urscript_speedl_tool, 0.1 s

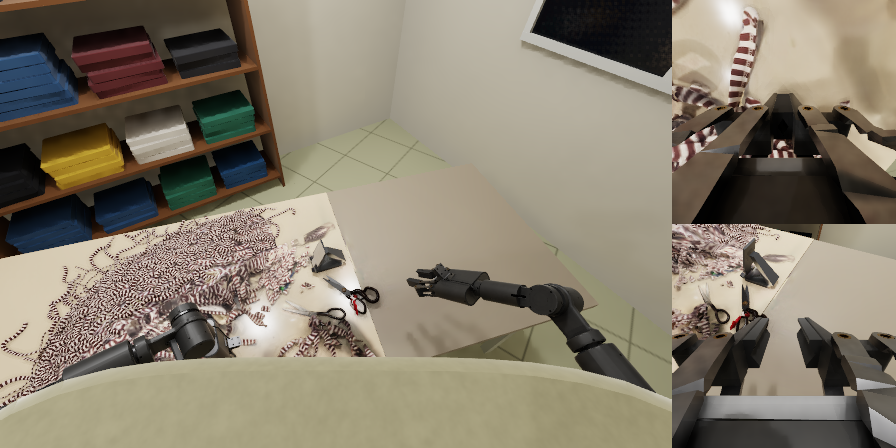R 226 767 424, -48 70 53, 74 1 67, 31. L -328 925 242, 0 100 0, 41 0 -91, 0. Base. Camera 943, -1 77 64, 100 2 0

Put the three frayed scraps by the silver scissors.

speedl(in_tool([0.000, 0.000, 0.000, 0.00, 0.00, 0.00]), a=5) # right
rq_move(151) # right
speedl(in_tool([0.017, 0.001, 0.000, 0.00, 0.00, 0.00]), a=5) # left
rq_move(255) # left
set_base([0.000, 0.000, 0.00])
